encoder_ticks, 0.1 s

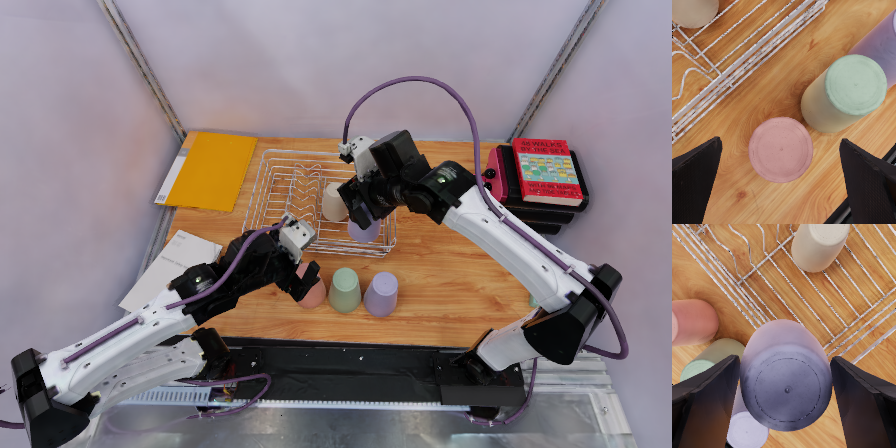R joints 42 88 91 -50 -3 -2, 292 -35 264, 48 49 -73, 72 -69 0, 66. L joints -48 48 38 -24 -1 0, 189 98 183, 56 -62 -55, -74 -67 0, 85. Camera -115 11 862, 52 2 -86, 2 -100 -1
2529,3053,3083,1484,2020,2020,66,1499,2596,2481,1772,2041,2051,85

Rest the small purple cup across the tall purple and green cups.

2641,2900,2942,1485,2030,2035,45,1499,2596,2481,1772,2041,2051,85
